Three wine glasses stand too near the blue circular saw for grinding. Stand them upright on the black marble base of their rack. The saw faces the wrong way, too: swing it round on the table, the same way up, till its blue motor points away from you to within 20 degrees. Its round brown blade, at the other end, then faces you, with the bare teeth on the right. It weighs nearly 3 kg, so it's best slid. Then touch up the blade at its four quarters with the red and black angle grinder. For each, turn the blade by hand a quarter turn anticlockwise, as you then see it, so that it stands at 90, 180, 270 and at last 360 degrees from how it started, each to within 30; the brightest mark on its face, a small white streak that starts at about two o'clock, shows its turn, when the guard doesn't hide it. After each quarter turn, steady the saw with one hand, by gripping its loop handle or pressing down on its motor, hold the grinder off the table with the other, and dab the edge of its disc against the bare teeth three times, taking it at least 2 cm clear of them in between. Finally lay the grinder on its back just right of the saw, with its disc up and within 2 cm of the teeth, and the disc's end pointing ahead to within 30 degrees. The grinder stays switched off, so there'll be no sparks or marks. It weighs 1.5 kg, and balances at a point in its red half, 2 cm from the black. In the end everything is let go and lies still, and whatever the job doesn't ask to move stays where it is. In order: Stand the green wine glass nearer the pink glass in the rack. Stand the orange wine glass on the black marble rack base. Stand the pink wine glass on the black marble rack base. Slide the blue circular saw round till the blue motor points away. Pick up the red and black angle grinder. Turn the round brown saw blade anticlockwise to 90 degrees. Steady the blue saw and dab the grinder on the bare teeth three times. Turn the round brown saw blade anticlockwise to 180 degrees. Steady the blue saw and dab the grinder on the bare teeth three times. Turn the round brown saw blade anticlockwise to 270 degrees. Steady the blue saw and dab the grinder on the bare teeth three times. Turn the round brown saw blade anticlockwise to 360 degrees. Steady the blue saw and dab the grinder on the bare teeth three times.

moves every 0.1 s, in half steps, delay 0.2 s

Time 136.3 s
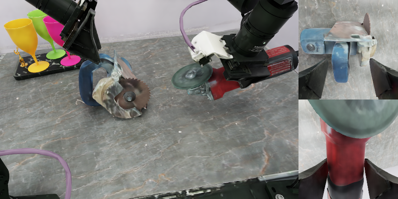C543 R549580353479594525484471594062 L467569369572569507516493402077

R477490535514522502490 L508548529512502499500
R482490532514518502490 L508540531512502501500
R490490529512516499490 L506526531510500501500
R495492528512512498490 L503526523508500501487
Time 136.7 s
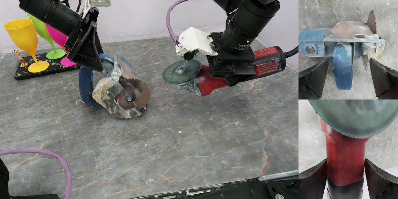C543 R544580356479594527491470595062 L468575370574567508515495401077

R495492528512510498490 L500530514506500503487
R495492526512510498490 L499534506504500502491
R491494525510508497490 L499530506
R491492525510508497490 L499522508506500503500
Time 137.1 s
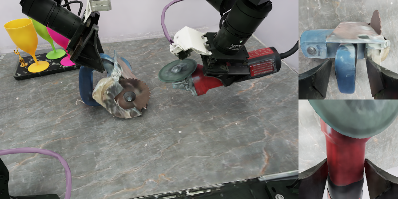C543 R542581357480594528494470595062 L468578371574566509515497401065

R497492526512508498490 L501512512508500503486
R501490524512508498490 L500506516508500503486
R507490523512508498490 L500506516508500503490
R509490521513508496490 L501508512
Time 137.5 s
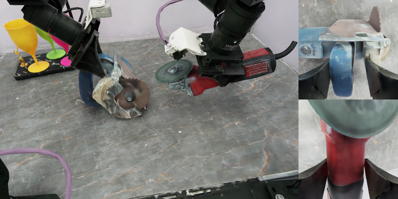C543 R540581357480594527494471595062 L468580370574567509515497401056

R507490521513508496490 L501508510
R507490521513508496490 L499508510
R508490519510506497490 L499508508504500502460
R504492515508504499490 L499506506502500502460
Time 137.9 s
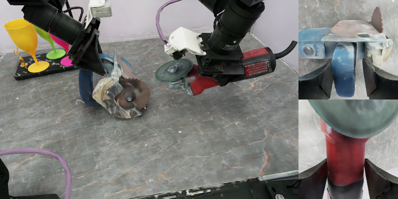C543 R540581358480594528494470595062 L468580370574566510515498401051

R503494510 L500508500500500502461
R501496506 L498508498498500502463
R502496502 L498508498498500502463
L498508498498500502463
